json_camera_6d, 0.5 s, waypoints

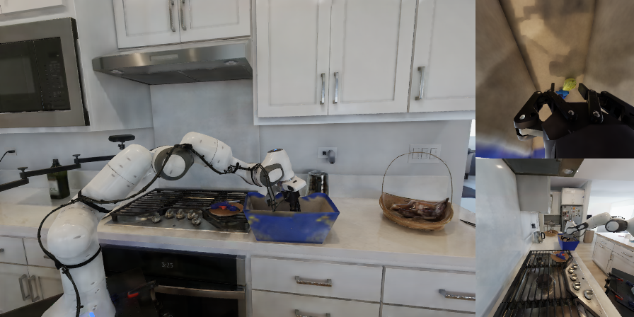R 282 279 1044, 35 92 20, 26 -30 92, 59. Camera 519, -3 -99 -17
{"arm": {"position": [0.282, 0.279, 1.044], "rotation": [-0.902, 0.269, 0.337, 0.256, -0.296, 0.920], "gripper": 0.059}}

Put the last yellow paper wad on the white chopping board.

{"arm": {"position": [0.311, 0.316, 1.062], "rotation": [-0.901, 0.278, 0.332, 0.235, -0.330, 0.914], "gripper": 0.059}}
